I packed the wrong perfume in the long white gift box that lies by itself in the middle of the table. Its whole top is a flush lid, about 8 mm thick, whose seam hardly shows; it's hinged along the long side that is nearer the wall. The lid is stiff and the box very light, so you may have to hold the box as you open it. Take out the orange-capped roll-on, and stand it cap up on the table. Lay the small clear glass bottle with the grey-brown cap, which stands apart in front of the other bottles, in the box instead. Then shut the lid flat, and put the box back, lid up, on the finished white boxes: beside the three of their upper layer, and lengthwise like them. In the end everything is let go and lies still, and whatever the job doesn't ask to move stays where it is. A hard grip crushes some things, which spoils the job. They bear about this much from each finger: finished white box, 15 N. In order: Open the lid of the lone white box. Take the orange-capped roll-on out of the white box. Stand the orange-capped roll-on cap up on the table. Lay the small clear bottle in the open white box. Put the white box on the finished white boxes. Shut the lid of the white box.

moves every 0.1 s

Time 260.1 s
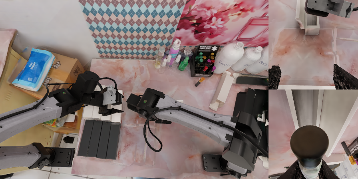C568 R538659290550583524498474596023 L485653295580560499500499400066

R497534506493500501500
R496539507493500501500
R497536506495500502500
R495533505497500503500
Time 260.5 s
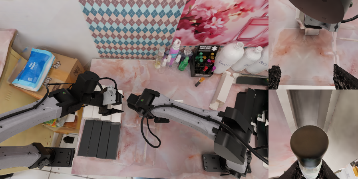C568 R539667291552583520497478598023 L485653295580560499500499400066

R496524503498500503500
R495517503498500503500
R496511503498500503500
R497509503498500503500
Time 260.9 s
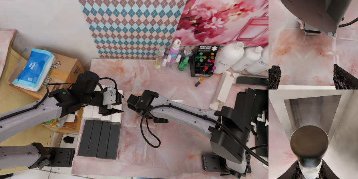C568 R538670291551583520497478598023 L485653295580560499500499400066

R498509502498500502514
R498509502498501502512
R499508501498501502507
R499507500
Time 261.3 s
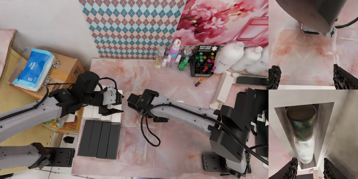C568 R538671292550584519498479598034 L485653295580560499500499400066

R499504500
R499504500
R499491498
R499477496499500502500
R498472496497500508500
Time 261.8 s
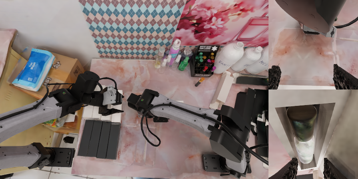C568 R538671292550585518497480598034 L485653295580560499500499400066

R497467496494499514500
R496463497493498521495
R495462498493497526495
R492465498493496528492
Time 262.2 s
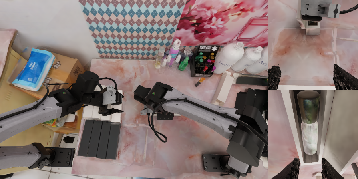C568 R539666291535593509501490599029 L485653295580560499500499400066

R488470498492495529494
R486473498492495529494
R485473498492495530500
R486475498498518523493
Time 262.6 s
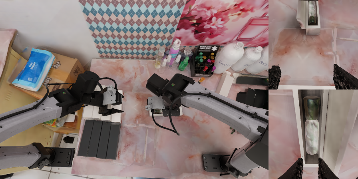C568 R538662292513599499503500600020 L485653295580560499500499400066

R486477498502540516494
R487481497504554510492 L515504497
R490482498505559507494 L529508495500499500500
R492482499505556506500 L537510496
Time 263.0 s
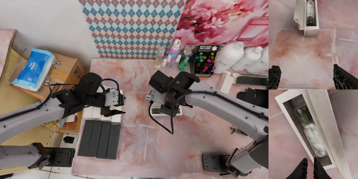C568 R537661291506600496546501589011 L489655293579561498499498400066

R493482500505560505500 L543511498501497499500
R494482500505562504500 L543507504502495498500
R495482500506555504500 L538504507503495497500
R495482501506556504495 L531507508503495497500
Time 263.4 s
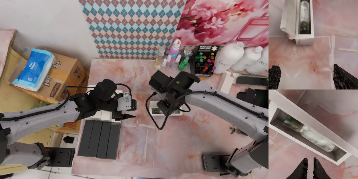C568 R536661291505600496585498553008 L499660290578562497499497400066

R495482501506555504495 L524509508502495497500
R495481501506552504495 L521510508502496497500
R495481501505539504500 L517506507502497497500
R495481501505525504500 L515504506502498497500
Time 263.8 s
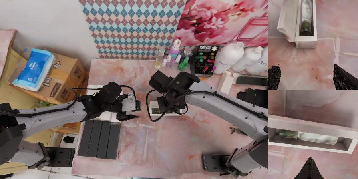C568 R536662291505600496599496513000 L503664291578562499501497400066

R496481501505515505500 L513503506502498497500
R496481501505509505505 L512506505502498498500
R496481502505506505500 L511507504502499498500
R496481502505504504500 L511508503
